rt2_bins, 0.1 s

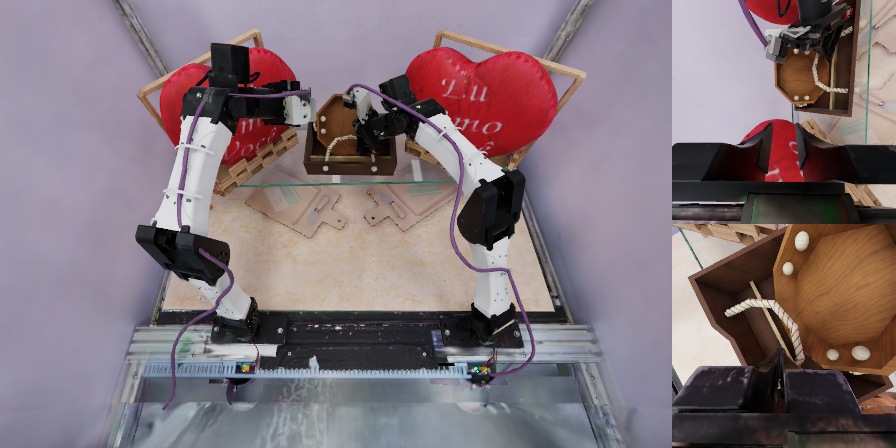R 467 8 217, 35 67 -65, 88 -48 -3, 0. L 443 161 388, 55 -67 -49, -64 2 -76, 34. Camera -135 38 863, 48 4 -88, 2 -100 -4

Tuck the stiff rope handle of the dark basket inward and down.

0 128 128 127 128 128 128 255 126 128 129 127 127 127 157
